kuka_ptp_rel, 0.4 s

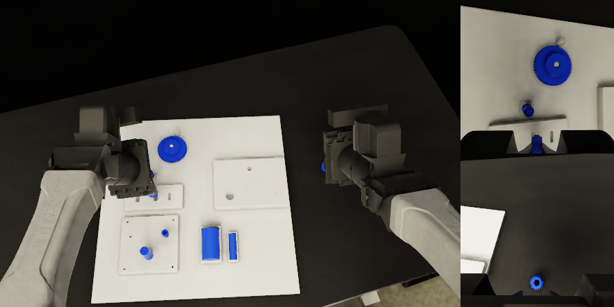R joints -7 92 53 -6 0 0, 397 -296 59, 70 -8 -71, -12 -99 -1, 34. L joints -16 129 109 -47 13 -8, 453 69 48, 29 -32 -90, -24 -94 26, 10. Camera 146 -5 777, 42 -12 -90, -29 -96 0

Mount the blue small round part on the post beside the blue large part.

R: PTP_REL {A1 -0.26, A2 3.66, A3 0.10, A4 3.45, A5 -0.17, A6 -0.18}
R: GRIP(35.0)
L: PTP_REL {A1 -0.18, A2 -0.43, A3 -3.11, A4 2.75, A5 -0.66, A6 0.08}
L: GRIP(0.0)
